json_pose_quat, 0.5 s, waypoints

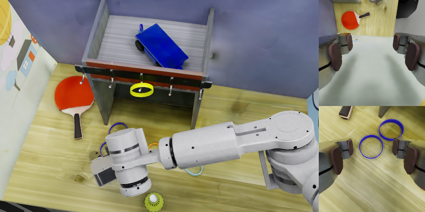R 417 170 34, 45 33 -83, 57 -82 -2, 101. L 427 433 514, -1 -3 -100, -100 0 1, 102. Camera 61 -51 1092, 45 7 -89, 15 -99 0
{"right": {"position": [0.417, 0.170, 0.034], "rotation": [0.094, -0.915, -0.282, -0.273], "gripper": 0.101}, "left": {"position": [0.427, 0.433, 0.514], "rotation": [0.011, 0.706, -0.708, 0.007], "gripper": 0.102}}

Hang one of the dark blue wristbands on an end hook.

{"right": {"position": [0.416, 0.175, 0.024], "rotation": [0.094, -0.915, -0.284, -0.272], "gripper": 0.080}}
